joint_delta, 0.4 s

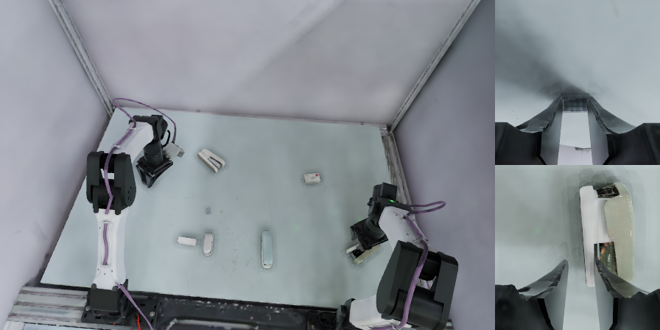R joints -14 89 49 -42 10 50, 246 -372 35, 9 -21 -97, -91 -42 0, 27. L joints -1 142 117 -73 -6 35, 415 337 12, -13 11 -99, -60 -80 -1, 23. Camera -84 -28 938, 54 2 -84, 7 -100 2

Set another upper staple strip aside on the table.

R501504497495507501501 L502507501494502499477
